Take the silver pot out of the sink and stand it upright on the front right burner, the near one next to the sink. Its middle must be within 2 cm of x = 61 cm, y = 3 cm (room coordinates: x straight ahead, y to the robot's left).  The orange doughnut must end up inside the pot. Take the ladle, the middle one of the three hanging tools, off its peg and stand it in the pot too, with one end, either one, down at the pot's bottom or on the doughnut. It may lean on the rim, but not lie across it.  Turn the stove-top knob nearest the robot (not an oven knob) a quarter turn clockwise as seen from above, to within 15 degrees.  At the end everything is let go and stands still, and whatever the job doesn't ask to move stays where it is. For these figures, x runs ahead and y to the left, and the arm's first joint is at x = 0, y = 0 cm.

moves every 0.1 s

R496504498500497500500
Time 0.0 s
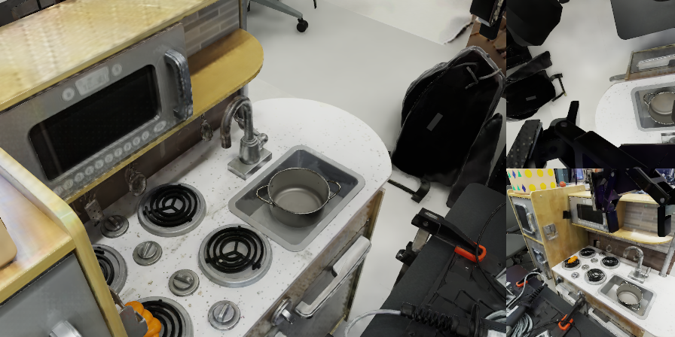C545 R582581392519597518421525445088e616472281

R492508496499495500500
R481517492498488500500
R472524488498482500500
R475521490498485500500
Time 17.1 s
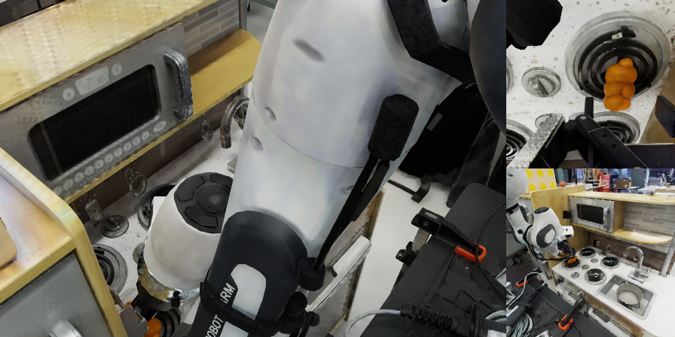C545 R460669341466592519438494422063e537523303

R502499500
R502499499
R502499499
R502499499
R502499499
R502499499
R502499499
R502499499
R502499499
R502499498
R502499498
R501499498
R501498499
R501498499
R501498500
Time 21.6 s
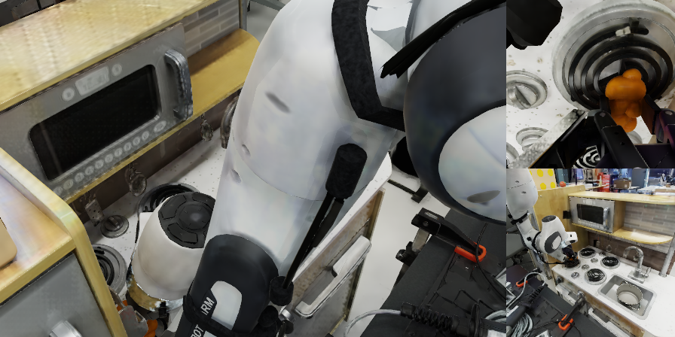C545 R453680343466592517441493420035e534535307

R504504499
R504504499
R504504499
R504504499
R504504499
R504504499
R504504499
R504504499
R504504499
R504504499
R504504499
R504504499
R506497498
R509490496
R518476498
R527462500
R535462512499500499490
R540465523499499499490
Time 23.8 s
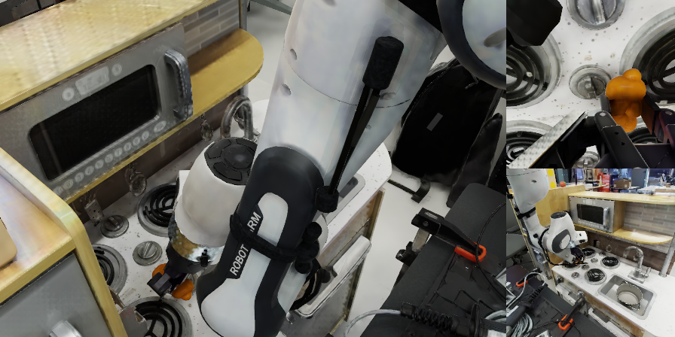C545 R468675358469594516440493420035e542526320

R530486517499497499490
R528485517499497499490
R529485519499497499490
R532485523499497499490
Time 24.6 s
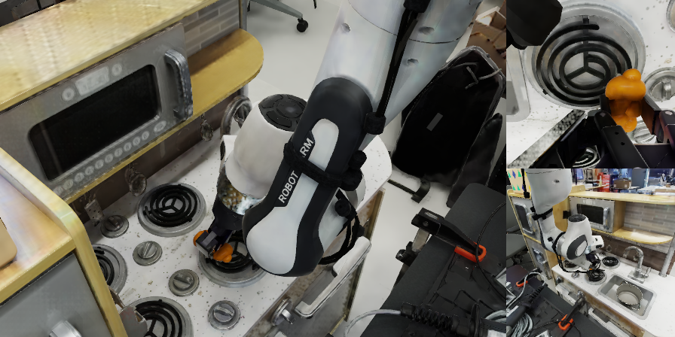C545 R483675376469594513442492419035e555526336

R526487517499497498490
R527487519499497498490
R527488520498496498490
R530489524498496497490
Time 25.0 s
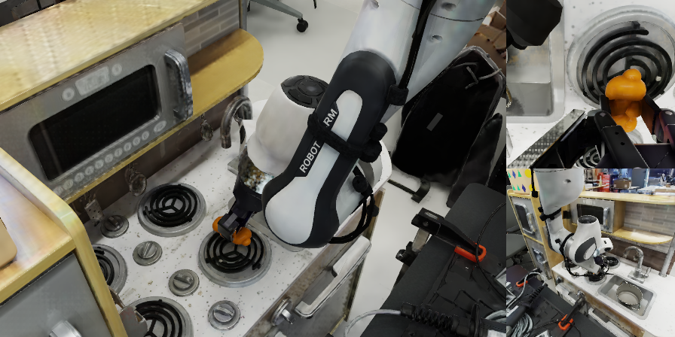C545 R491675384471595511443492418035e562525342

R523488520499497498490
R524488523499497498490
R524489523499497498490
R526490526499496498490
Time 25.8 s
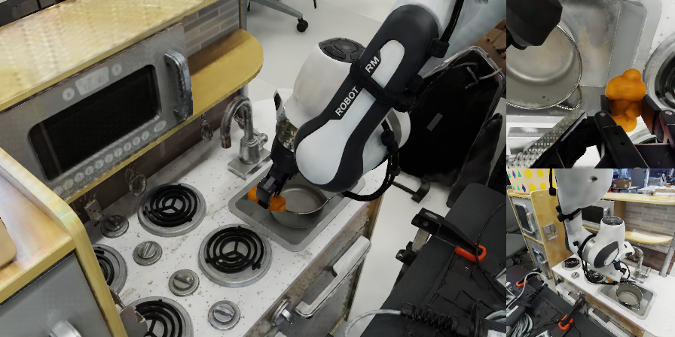C545 R507674402474596509445492417035e577525352

R518496520499497499490
R518499522499497499490
R516501520499497499490
R514502519499496499490
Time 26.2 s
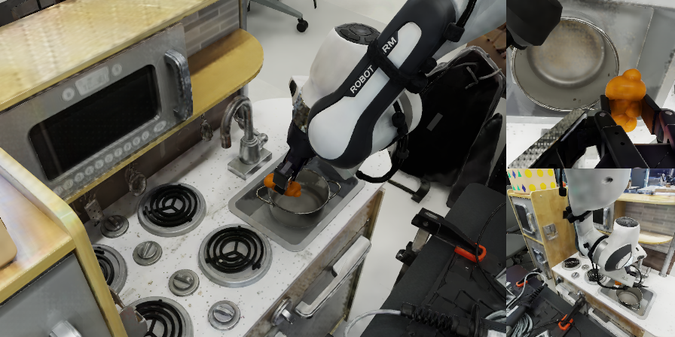C545 R515674410475597507446492416035e583527355

R511502516499497499490
R508504512499497500490
R504507508
R501508504
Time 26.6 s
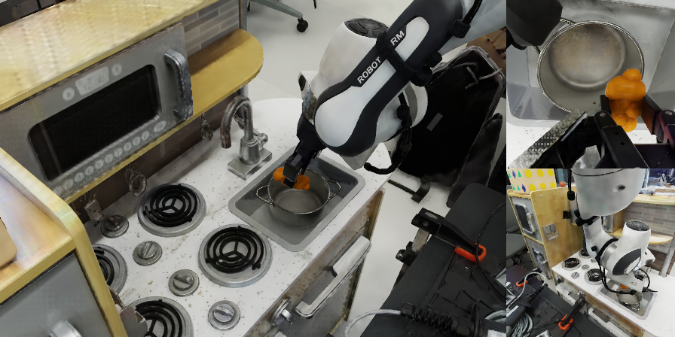C545 R519676416475597507446492416035e587530357

R500508502
R499506501
R498504501
R498503501
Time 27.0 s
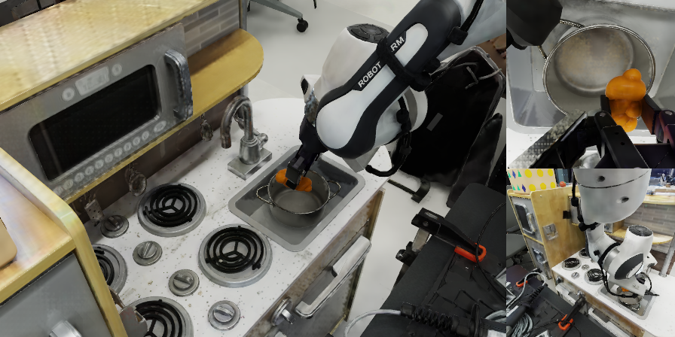C545 R520679417475597506446492416035e588533359

R499503501
R499502500
R498501499
R497499497
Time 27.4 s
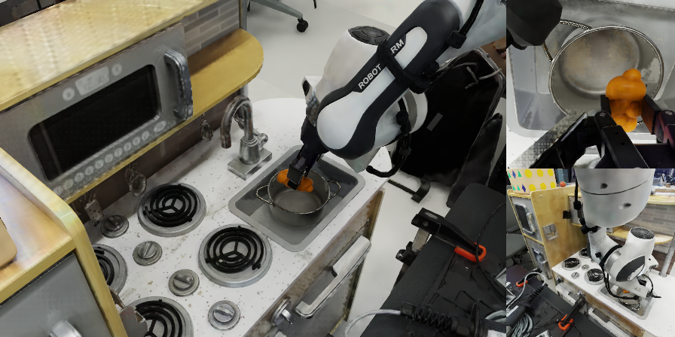C545 R521681419475597506446492416035e588534359

R496497496
R496496496
R496496495
R497496496
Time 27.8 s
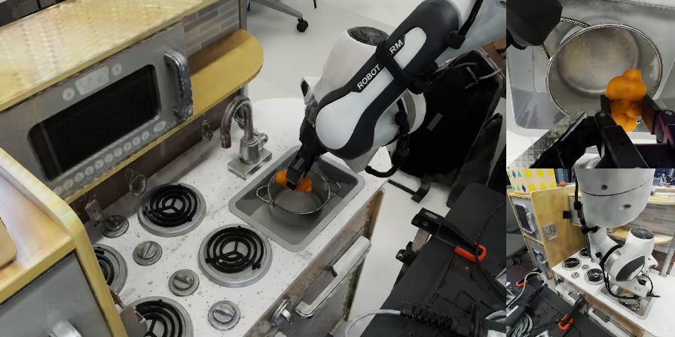C545 R520681418474596506447491415035e588535359

R499497497
R501497498
R502497499
R502497499
R502497499
R502497499
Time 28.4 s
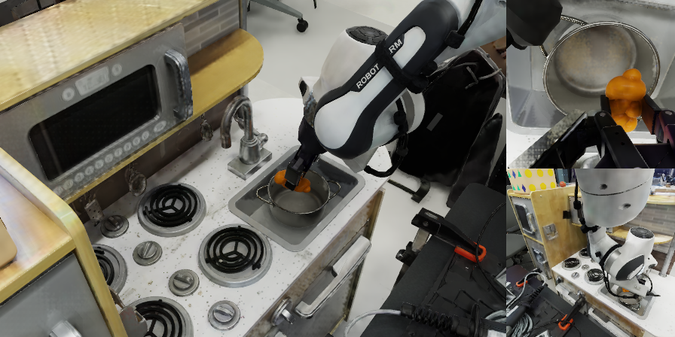C545 R520680418474596506448491415035e588534359

R502498499
R502498498
R501499498
R501500497
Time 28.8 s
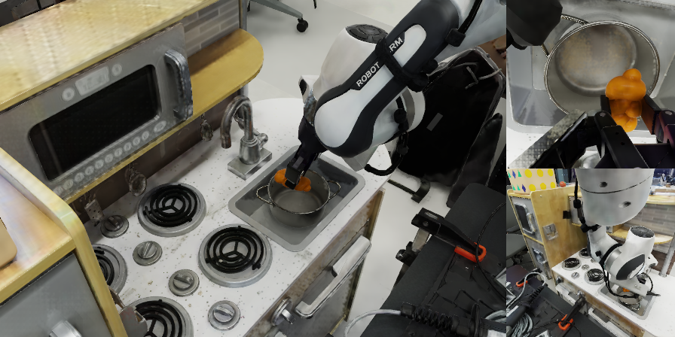C545 R520680418475597506448491415035e588534359

R501500498
hold
hold
hold
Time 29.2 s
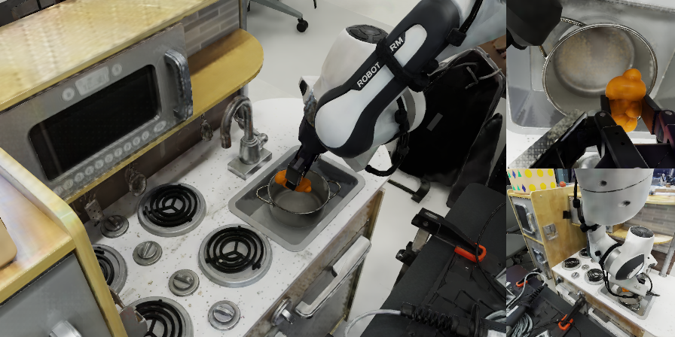C545 R520680417475597505448491415035e588534359

hold
R500505501
R500509501
R499519500
R497528500
R495528501
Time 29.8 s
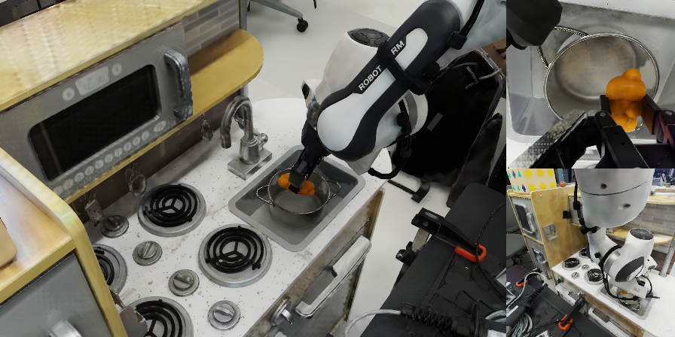C545 R522682416476597504448491415035e588535359

R493531504
R491530507
R490529509503500501490
R490526510503500502490
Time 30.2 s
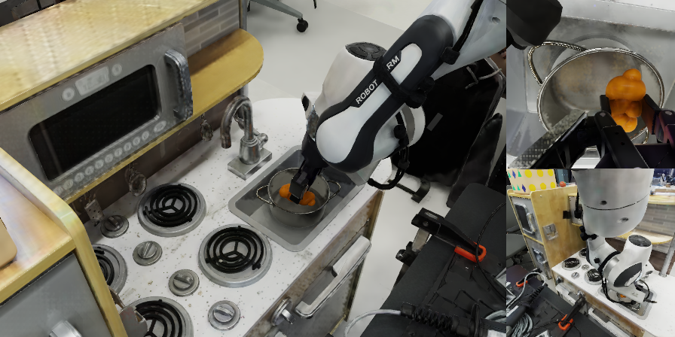C545 R522687415477597503448490415035e587539360

R489523510503500502490
R490521510503500502490
R491520510503500502490
R491520509503500502490
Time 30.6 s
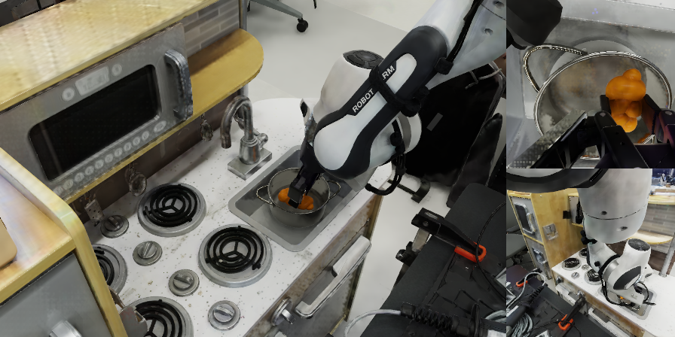C545 R522691415477597504447490415035e586542360

R491520509503500502490
R491519508503499502490
R491516508503499502490
R491514509503499501490
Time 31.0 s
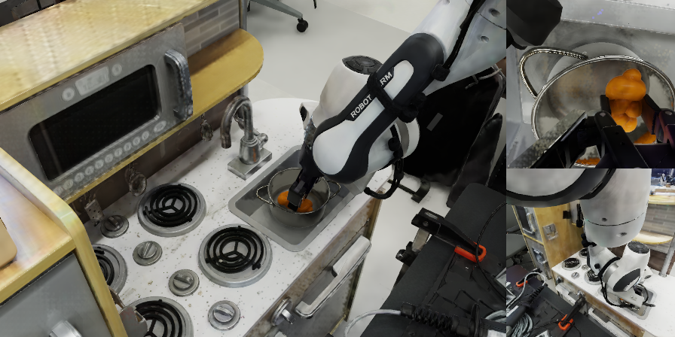C545 R522694415476597504448490415035e586544360

R492512509503500501490
R492511508503500501490
R492510507502500502516
R492510507502500502516
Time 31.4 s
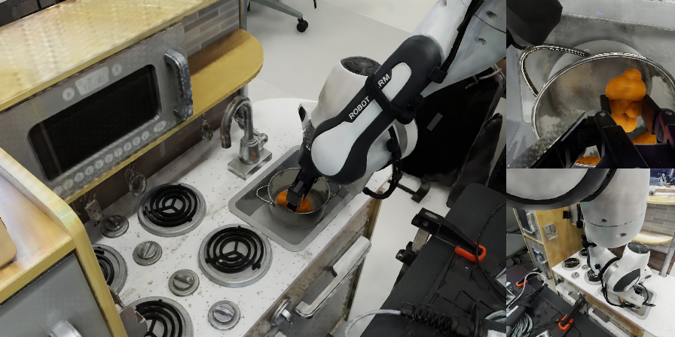C545 R521694416477597504448491415035e586545360

R493510506502500502516
R495508504502500501509
R497505502
R499501501
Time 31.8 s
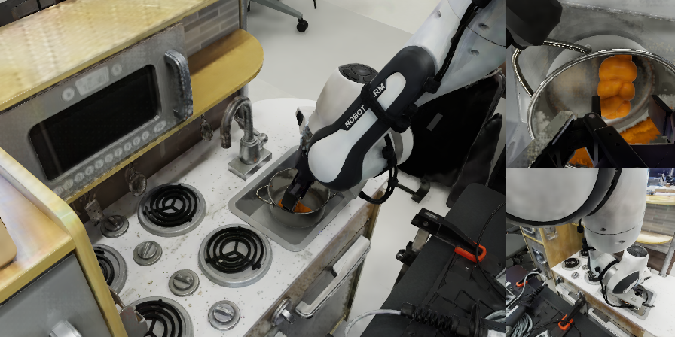C545 R519697417475597506448492415051e585549360

R500498501
R502497501
R502497500
R502498499
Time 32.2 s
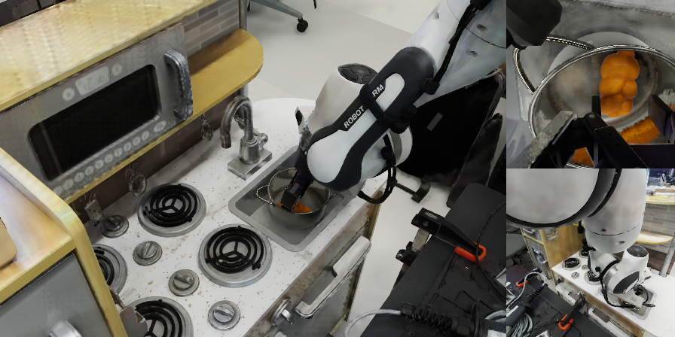C545 R519697418475597507448492415051e584549360

R502498498
R502498498
R502498498
R501498498
R501498498
R501498498
R501498498
R501498498
R502498498
R502499498
R501499498
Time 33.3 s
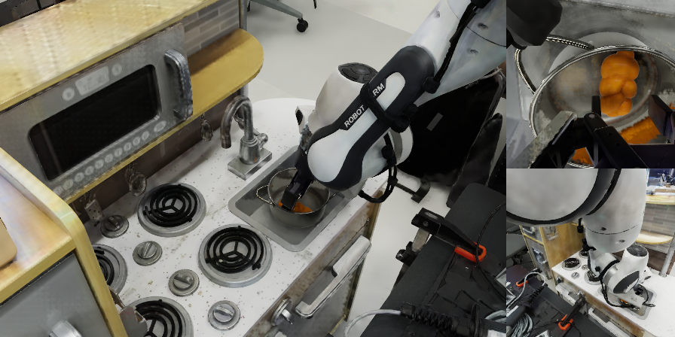C545 R519696418475597507448492415051e584549360

hold
hold
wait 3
R501492500
R501484499
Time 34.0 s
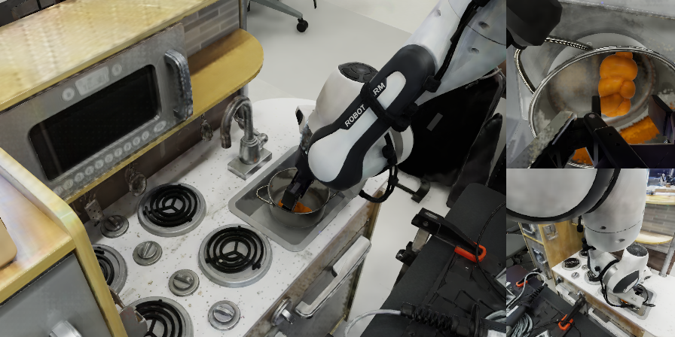C545 R519696417475597506448492415051e585547360

R501463497
R501446495500501501500
R491446488501503504500
R480452480502506508500
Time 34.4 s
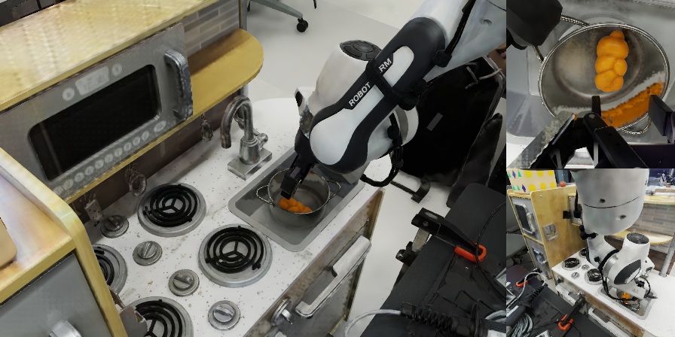C545 R518684418475596508448494415051e585538359

R472463474502508511500
R466474471503509513500
R462480471504510514500
R459483473505511514500
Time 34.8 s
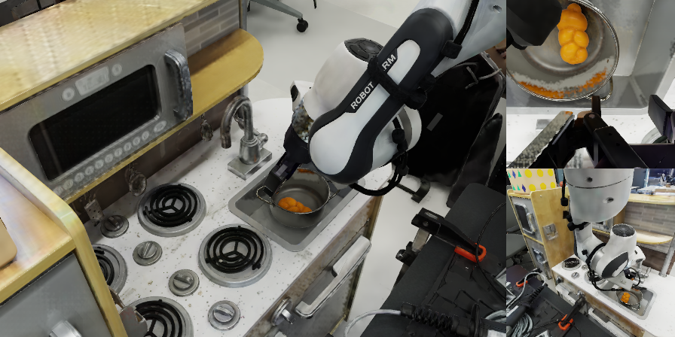C545 R510676411466593513445492417051e584531357

R467486480504509511500
R467485482504510511500
R467484485505510511500
R464482485505511512500
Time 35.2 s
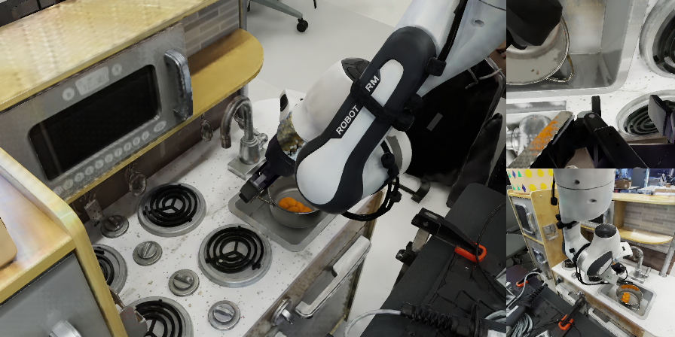C545 R497671403456587521440488421051e577531354

R472486488504509510500
R468488491503509511500
R465489495502510513500
R460490498501511515500
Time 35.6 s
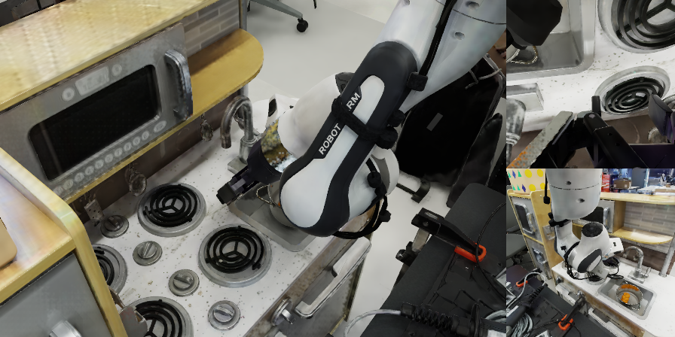C545 R488667399450582526437485424051e572531351

R454494501499510517510
R449499506498509519510
R447502513497509520508
R447503518497509521506
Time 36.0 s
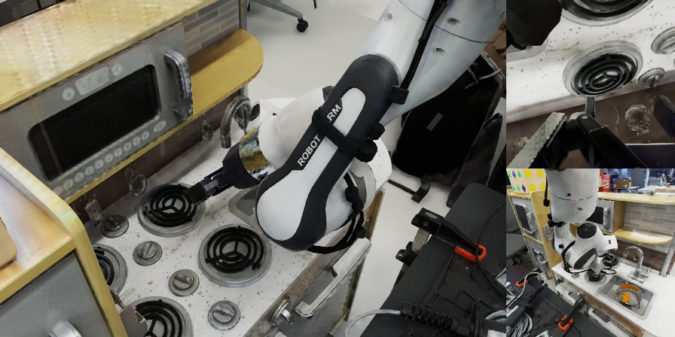C545 R473664396439574527436474428062e570538352

R451504521497509521506
R457504523497509520500
R466504523497509517500
R472504523498508515500
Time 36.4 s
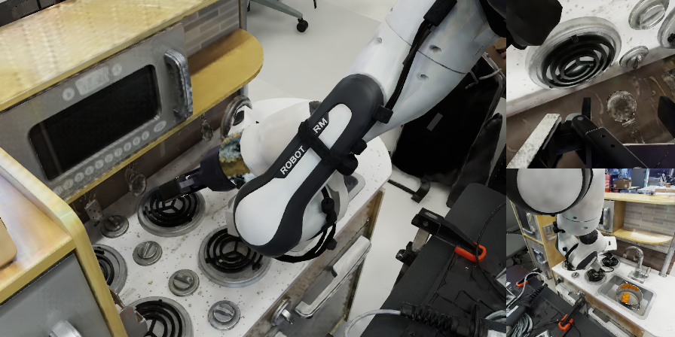C545 R462664397430566527438462431067e571549354

R476502522499508513500
R480501521499507512500
R483501519499507511500e507538502
R486501519499507510500
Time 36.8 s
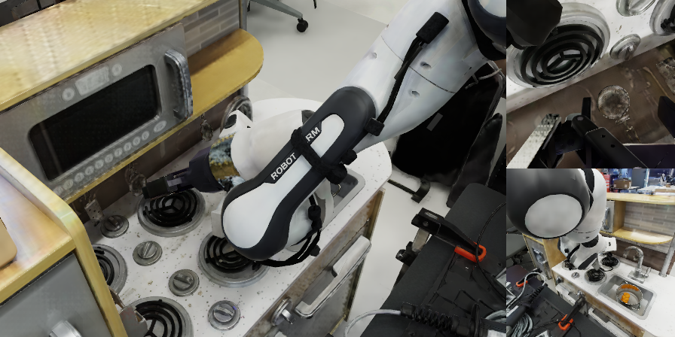C545 R455663398426561527440456433067e571556354

R490501519499507509500
R491502520500506508500
R492501520501505507500
R493502519501505507500
